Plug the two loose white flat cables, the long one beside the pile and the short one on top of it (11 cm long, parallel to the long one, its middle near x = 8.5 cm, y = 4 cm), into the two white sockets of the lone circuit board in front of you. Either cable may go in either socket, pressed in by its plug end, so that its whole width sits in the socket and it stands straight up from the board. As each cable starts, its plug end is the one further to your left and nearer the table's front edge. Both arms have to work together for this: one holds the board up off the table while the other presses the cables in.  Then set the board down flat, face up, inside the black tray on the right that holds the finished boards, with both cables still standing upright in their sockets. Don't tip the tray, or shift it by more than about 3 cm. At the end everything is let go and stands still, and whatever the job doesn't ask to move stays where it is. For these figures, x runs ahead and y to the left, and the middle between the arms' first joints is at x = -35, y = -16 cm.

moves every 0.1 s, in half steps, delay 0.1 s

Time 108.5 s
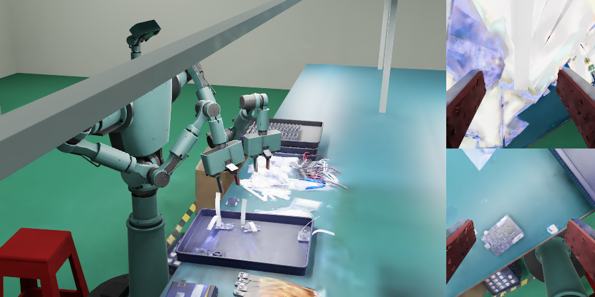C520 R505695675520598494419513443064e443678661 L538705739500600501412500453047e506682783

R505502509508532499500e505496496
R505502509508534497500e504498494
R503504509508534499500e504498494
R503504509508536499500e505496496
R506502511508538499500e505496496
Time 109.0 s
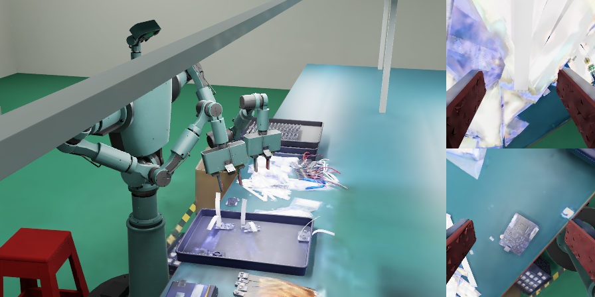C520 R506696677520598495405518474064e444677660 L538705739500600501412500453047e506682783

R506502511508538499500e506496493
R503504509508538499500e504498494
R503504509508538499500e504498494
R503504509508540499500e504498494
R503504509510542498500e504498494
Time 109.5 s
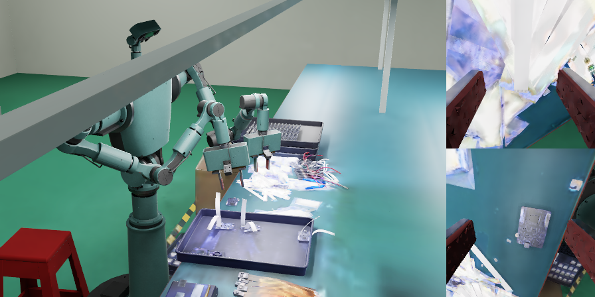C520 R508697680519598495403519512064e446676659 L538705739500600501412500453047e506682783

R504504511510542498500e504498494
R503504509508540499500e506496493
R503504509509542501500e506496493
R502506510509544501500e506496493
R502506510508544499500e504496494
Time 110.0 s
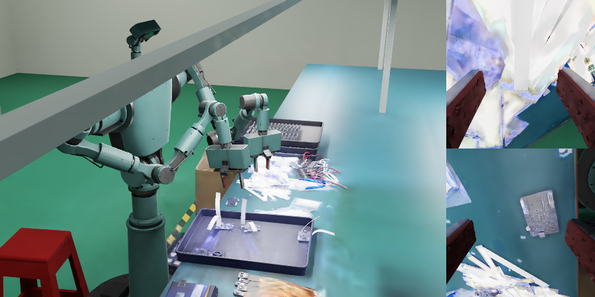C520 R508698682517598496416517552064e447674657 L538705739500600501412500453047e506682783

R503506508508544499500e504496494
R503506508509544501500e506496493
R501506508509544501500e506494493
R501506508509544501500e506496493
R501506508507544502500e507494495
